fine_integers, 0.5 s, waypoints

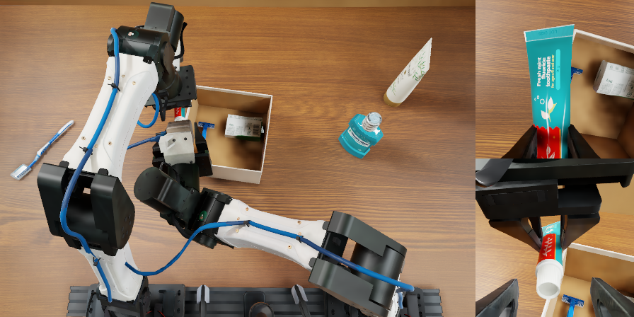R 321 148 191, 95 10 -30, 12 -99 6, 51. L 395 162 171, 14 -8 -99, 13 -99 10, 21. Camera 31 37 927, 30 0 -95, 1 -100 0
32097,14805,19105,-25044,-2060,-18497,5056,39464,16246,17081,30375,2125,2055,2082

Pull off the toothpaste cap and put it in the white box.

33092,15266,18671,-25045,-2323,-18368,5044,39505,16236,17045,30346,2074,2036,1072
